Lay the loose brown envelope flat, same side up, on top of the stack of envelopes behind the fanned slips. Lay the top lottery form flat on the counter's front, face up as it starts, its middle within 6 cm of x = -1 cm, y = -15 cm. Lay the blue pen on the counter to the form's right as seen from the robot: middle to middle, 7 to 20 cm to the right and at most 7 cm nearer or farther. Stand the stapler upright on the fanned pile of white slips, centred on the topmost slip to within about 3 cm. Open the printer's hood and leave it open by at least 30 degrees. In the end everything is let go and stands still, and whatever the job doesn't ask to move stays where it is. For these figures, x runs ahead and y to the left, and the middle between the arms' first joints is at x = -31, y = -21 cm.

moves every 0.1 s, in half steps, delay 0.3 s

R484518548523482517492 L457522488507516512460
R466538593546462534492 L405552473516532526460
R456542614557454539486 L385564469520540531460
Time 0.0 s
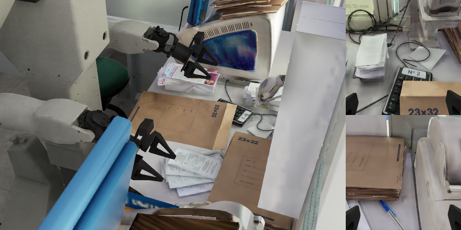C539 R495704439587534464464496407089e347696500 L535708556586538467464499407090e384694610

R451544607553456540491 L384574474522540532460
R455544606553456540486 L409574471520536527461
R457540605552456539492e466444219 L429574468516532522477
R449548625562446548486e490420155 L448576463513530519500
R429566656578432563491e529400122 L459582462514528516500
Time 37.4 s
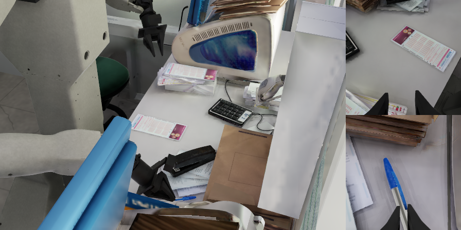C539 R497738442572566479480491402007e359675421 L487705577523558422404501473027e375659662

R506494494
hold
hold
hold
hold
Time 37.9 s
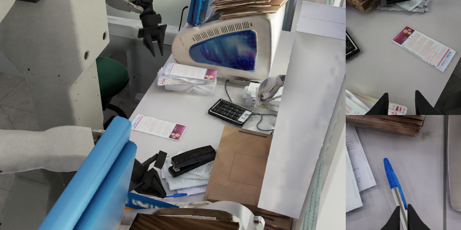C539 R492737443571567479480491402007e353671421 L487705577523558422404501473027e375659662

R459500521500494500494
R454500525500494500494
R421504541501490502494
R438508529501492502494
R424502549501488502494
R408504563501486502494
R426498589500482500494e457478509
R444512603501480504494e470508528
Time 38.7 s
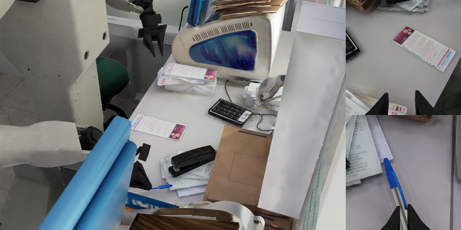C539 R480737450573566484486491401007e347665419 L487705577523558422404501473027e375659662

R488512621503480503494
R522504632504480499494
R544500622502484495494
R548502615502486495494
R538520593502492499494
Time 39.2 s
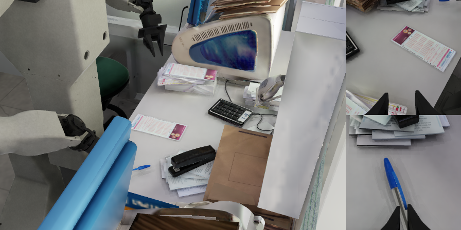C539 R467740477573569497505490401007e341667424 L487705577523558422404501473027e375659662

R531530580e521564575
R520530544e509542554
R507528521
R499518503500500500521
R498510494498500501521
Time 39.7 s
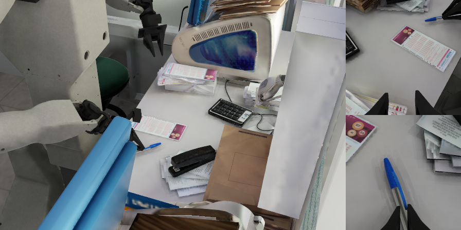C539 R476744499575566503511491401007e347681437 L487705577523558422404501473027e375659662

R499506496498500501517
R499502496
hold
hold
hold
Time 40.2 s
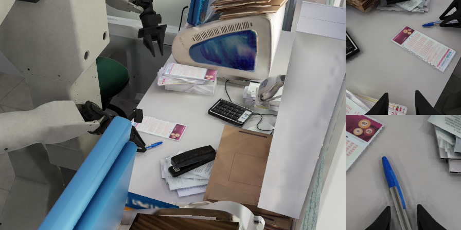C539 R476746500575566503511492401027e347683440 L487705577523558422404501473027e375659662

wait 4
R502464493
R503426486
R519412446503508490500
R533424416504512482500
R535446390502514482507
R533450390502514482507e485464465
R535446392504516482508e484468474
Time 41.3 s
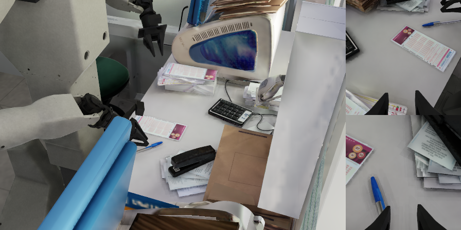C539 R479733492578563501508492401027e346680436 L487705577523558422404501473027e375659662

R534446394506516481500
R534450399507514483506
R535450392504514482500
R536450387502516482505
R533454390502516482500
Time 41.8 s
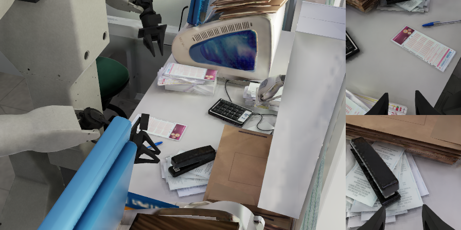C539 R490719461587549490491495400038e344671426 L487705577523558422404501473027e375659662

R523466394502516482500e492498503
R517476389500518483500e491506512
R505492390499524485500
R497502399500524487500
R494502394500524487500
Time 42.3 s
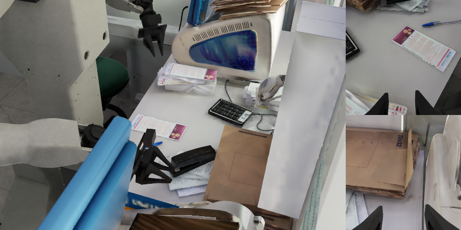C539 R498708433591535478478497403042e344667422 L487705577523558422404501473027e375659662

R493502388498526488500
R495504434499516492500e501520521
R499504485e498516518
R502502512
R503498509
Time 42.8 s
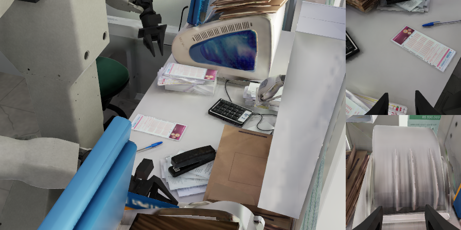C539 R497708405588525459458498409042e344669424 L487705577523558422404501473027e375659662

R503496508
R500496506
R500498506
hold
hold
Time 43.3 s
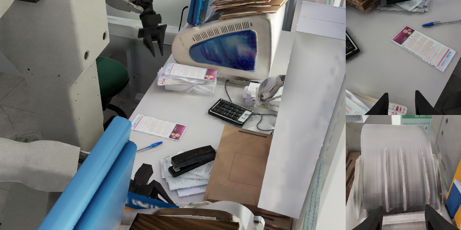C539 R497708404587524458457500410042e344671426 L487705577523558422404501473027e375659662

hold
R520506497
R540510492
R542508487500500500496
R533494480499500498496
R517498488499500498494
R507502491498500501494
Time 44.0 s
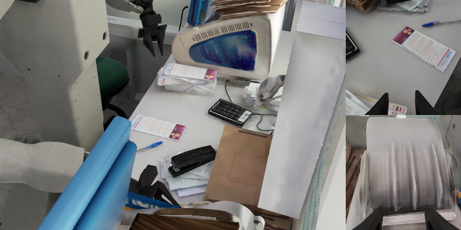C539 R502711405588525459457501410041e347673426 L487705577523558422404501473027e375659662

R503502497500500500494
R501502497500500500494
R501500496501500502494
R501498496501500502494
R501492497501500504494
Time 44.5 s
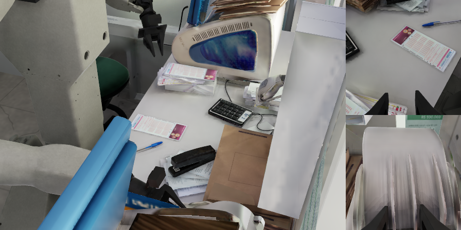C539 R505710403588524459458500409029e350675426 L487705577523558422404501473027e375659662

R501490497503500508494
R503474497505500513495
R505458496507500514507
R511446496509500518500e514488480
R517438494509500518500e524492479
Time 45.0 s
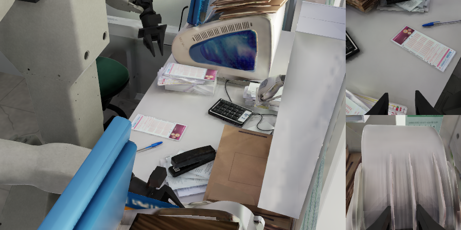C539 R505709403587530460458500409026e351674425 L487705577523558422404501473027e375659662

R523432492509502518500
R526430490508502516500
R534426488508500516500
R541424483507500514500
R544428482509500512500
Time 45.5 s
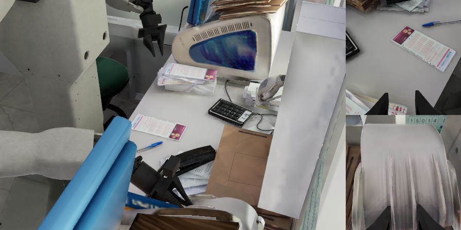C539 R506700402579549463458499409026e356672420 L487705577523558422404501473027e375659662

R547432483507500508500
R540446481506500506500e554476461
R534456483506502504500e544464457
R521474488
R513482489
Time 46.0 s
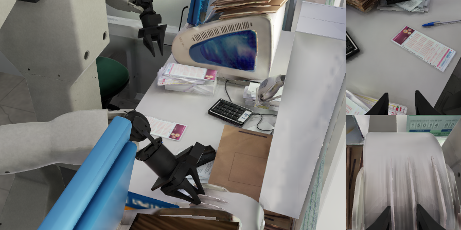C539 R514687400569565467458498409026e369671414 L487705577523558422404501473027e375659662

R504492494
R502496495
R501498496
R501498496
R501498496
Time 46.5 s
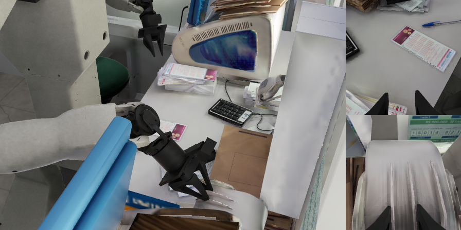C539 R516684399568567469459499409026e374668410 L487705577523558422404501473027e375659662

R501498496
R501498496499500498515
R499498496499500498515
R481480505498500501511e481458471
R467462514e467440461
R443464529494498494500
R430480540491498486500
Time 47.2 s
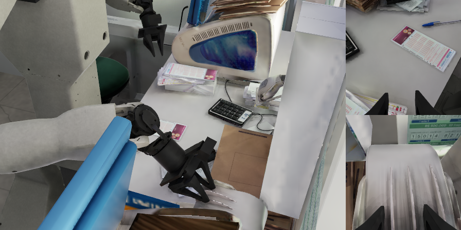C539 R517682399569565468457501410040e371666409 L487705577523558422404501473027e375659662

R412508562489498483500e391468516
R396522582491496482500e374474533
R416510567492498484500e397478527
R435504549493498488500e421482522
R451504541497498491500e442484515
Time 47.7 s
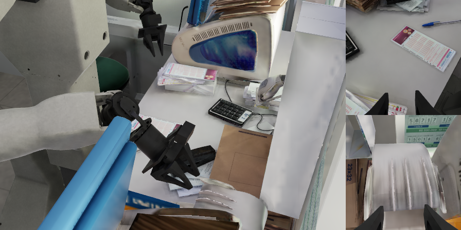C539 R506677404573559465457500410040e360658406 L487705577523558422404501473027e375659662

R468510529e463488509
R483512517
R498504505
hold
hold
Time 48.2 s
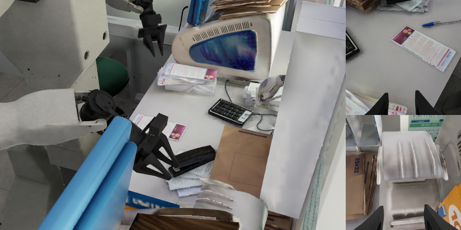C539 R497678411576554464457501410040e350656409 L487705577523558422404501473027e375659662

hold
hold
hold
hold
hold
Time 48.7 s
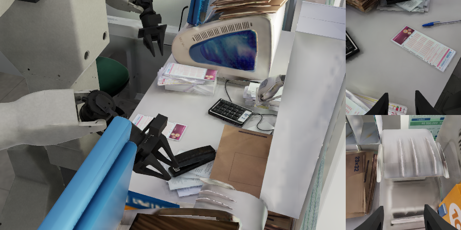C539 R497678410576553464457500410040e350656409 L487705577523558422404501473027e375659662

hold
hold
hold
hold
hold
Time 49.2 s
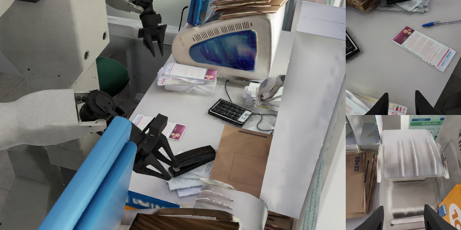C539 R497678410577553464457500410040e350656409 L487705577523558422404501473027e375659662

hold
hold
hold
hold
hold
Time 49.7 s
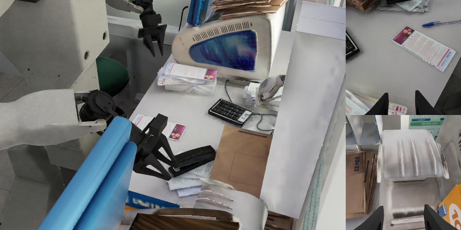C539 R497678410577553464457500410040e350656409 L487705577523558422404501473027e375659662

done
